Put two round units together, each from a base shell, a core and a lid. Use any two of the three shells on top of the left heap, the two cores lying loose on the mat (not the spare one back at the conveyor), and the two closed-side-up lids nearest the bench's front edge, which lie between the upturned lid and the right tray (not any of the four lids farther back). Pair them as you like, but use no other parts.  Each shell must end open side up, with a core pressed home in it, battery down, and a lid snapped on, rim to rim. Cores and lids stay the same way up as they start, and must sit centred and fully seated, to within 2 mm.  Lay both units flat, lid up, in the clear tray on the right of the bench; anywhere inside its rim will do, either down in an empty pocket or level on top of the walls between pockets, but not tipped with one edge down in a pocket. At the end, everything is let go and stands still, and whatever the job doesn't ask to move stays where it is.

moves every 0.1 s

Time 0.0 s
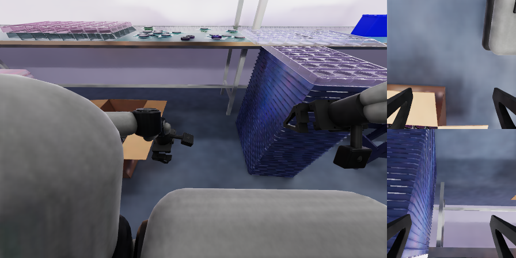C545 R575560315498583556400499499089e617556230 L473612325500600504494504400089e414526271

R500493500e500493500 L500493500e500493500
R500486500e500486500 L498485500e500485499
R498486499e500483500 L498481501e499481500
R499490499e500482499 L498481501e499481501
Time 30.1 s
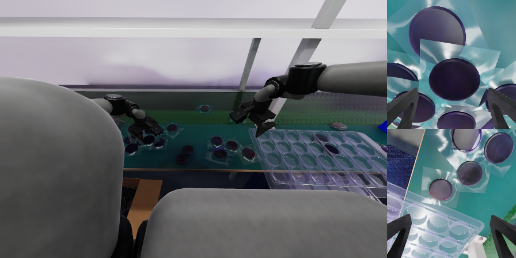C545 R558589334499600501460499592089e609509264 L442623350499600500448499415077e419532272

L501517497
L501513498
L500509498
L500506498
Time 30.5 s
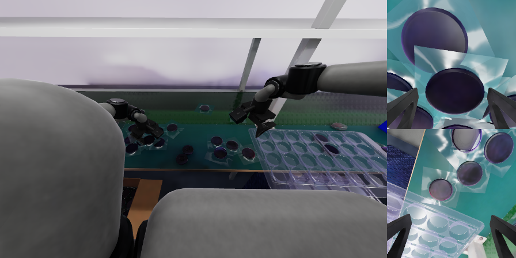C545 R558589334499600501460499592089e609509264 L443628350500600500448499415077e419535273

L500504498
L500503498500500500475
L500502498500500500475
L500501498499500500488
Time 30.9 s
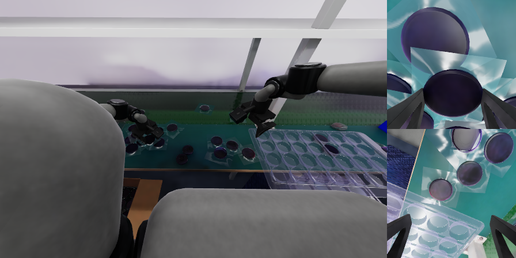C545 R558589334499600501460499592089e609509264 L443628350500600500447500415060e419535273

L499501498499500501493
L500502498499500500493
L500501499500500500493
L500491499
L499481499
L503469498495494493490
L505460498491489486490
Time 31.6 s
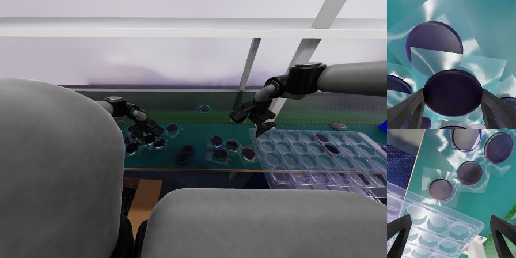C545 R558589334499600501460499592089e609509264 L445623348507599493452498413060e419533272

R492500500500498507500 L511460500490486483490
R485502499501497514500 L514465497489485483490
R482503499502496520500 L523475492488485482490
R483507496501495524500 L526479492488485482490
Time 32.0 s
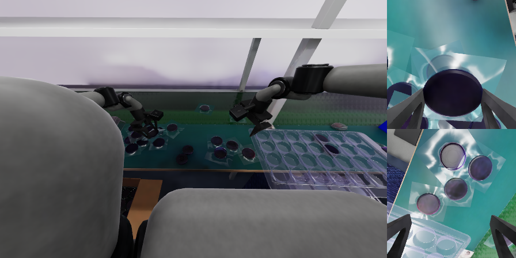C545 R550589334478597504455486588089e611511262 L454611346535592481470492405060e418531272

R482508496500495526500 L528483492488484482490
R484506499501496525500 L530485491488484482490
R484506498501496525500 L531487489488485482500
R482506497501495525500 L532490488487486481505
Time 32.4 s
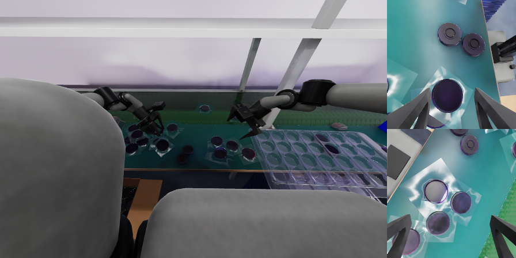C545 R542590334444583504456466583089e614516261 L467604343563574477488480403049e418531271

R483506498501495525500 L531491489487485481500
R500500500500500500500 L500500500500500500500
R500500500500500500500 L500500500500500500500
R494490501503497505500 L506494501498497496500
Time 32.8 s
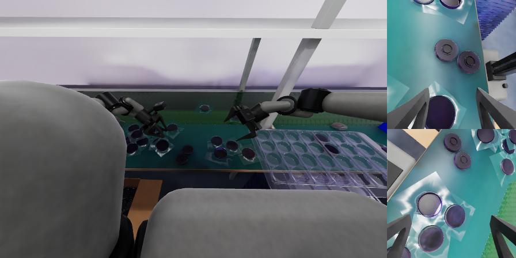C545 R539590334435576503457459580089e615520262 L471604341571566477493474404052e417533271

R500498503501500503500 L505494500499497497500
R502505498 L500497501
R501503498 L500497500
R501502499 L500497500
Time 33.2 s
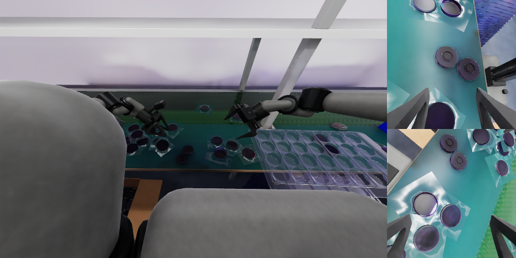C545 R539590334434575503457458580089e615520262 L472603341573565478494474404052e417533270

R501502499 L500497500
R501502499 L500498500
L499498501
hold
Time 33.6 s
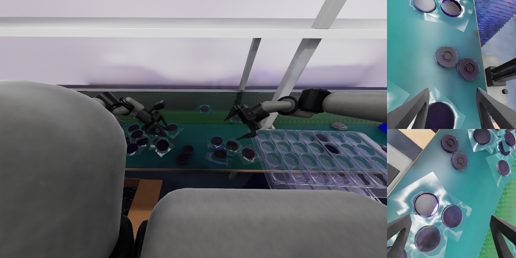C545 R539591334434575503457459580089e615520262 L472603341572565478494474404052e417532270

hold
hold
L497504499504505507500
L495508499508509514500
L497508498511511518507
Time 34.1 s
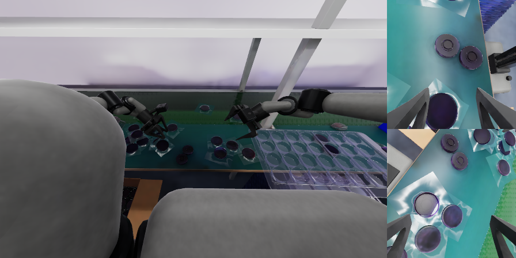C545 R539591334434575503457459581089e615520262 L471607341561576478489480403053e417531270

L497507499513512520507
L496507499513513520508
L494508499512512520505
L494508499512512520506
